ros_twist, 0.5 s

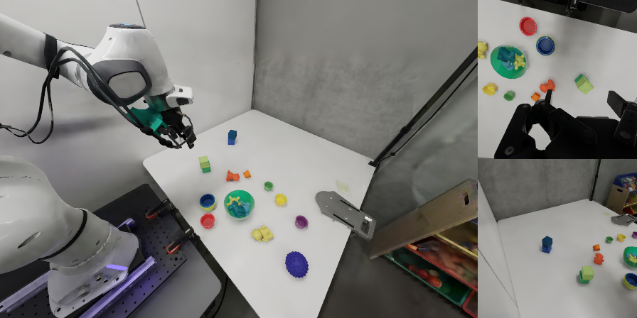R 369 84 382, 14 7 -99, -18 98 4, 87. Camera 185 -383 734, 53 49 -69, 69 -72 2

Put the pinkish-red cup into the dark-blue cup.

twist: {linear: {x: -0.028, y: -0.066, z: -0.104}, angular: {x: -0.03, y: 0.07, z: 0.09}}
gripper: {position: 0.088}
